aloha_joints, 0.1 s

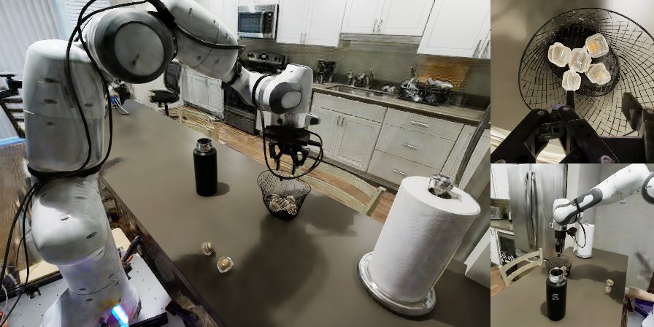R joints -8 14 0 -107 0 121 -27, 611 -82 168, 0 0 -100, -33 95 0, 54. Camera -15 -498 594, 62 62 -48, 72 -70 4
[-0.132, 0.245, -0.002, -1.863, 0.000, 2.112, -0.465, 0.61]

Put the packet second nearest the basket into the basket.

[-0.132, 0.253, -0.002, -1.858, -0.001, 2.114, -0.465, 0.61]
